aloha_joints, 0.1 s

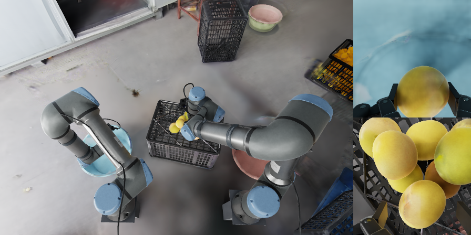R joints -44 -106 -117 -47 90 -3, 445 -53 386, -1 0 -100, 75 -66 0, 87. L joints -46 -153 -122 11 85 53, 448 532 64, 14 1 -99, -17 -98 -3, 62. Camera -109 44 1409, 51 0 -86, 2 -100 1
[-0.811, -2.674, -2.130, 0.201, 1.482, 0.918, 0.70, -0.769, -1.858, -2.044, -0.815, 1.576, -0.059, 1.00]

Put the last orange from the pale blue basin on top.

[-0.807, -2.500, -2.221, 0.119, 1.482, 0.922, 0.26, -0.781, -1.748, -2.002, -0.962, 1.576, -0.071, 1.00]
